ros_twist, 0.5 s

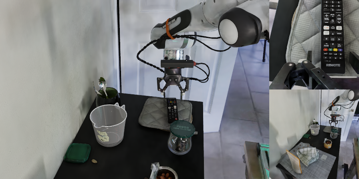R 426 -423 43, -11 47 -88, 99 17 -3, 70. Camera 378 588 785, 18 -80 -57, -98 -21 0

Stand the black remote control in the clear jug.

twist: {linear: {x: 0.000, y: -0.001, z: 0.002}, angular: {x: 0.01, y: 0.00, z: 0.00}}
gripper: {position: 0.006}
